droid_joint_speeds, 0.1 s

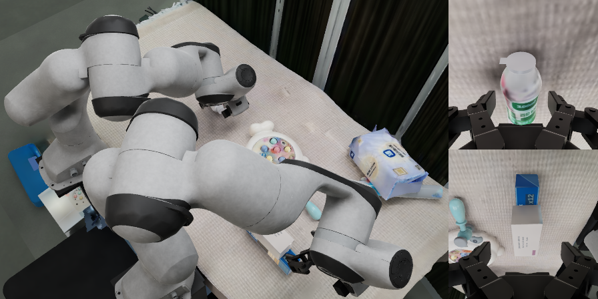R joints -2 -7 -46 -143 18 110 -15, 289 -443 178, -4 57 -82, -100 -6 0, 85. L joints 99 -42 -125 -134 -10 144 26, 462 173 28, 1 54 -84, -100 2 0, 64. Camera -90 -624 1197, 33 43 -84, 80 -61 0

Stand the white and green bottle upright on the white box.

[-0.01, -0.01, -0.01, 0.04, -0.02, -0.05, 0.01, 0.00, -0.01, 0.01, 0.01, 0.00, 0.01, -0.01, 0.00, 0.25]
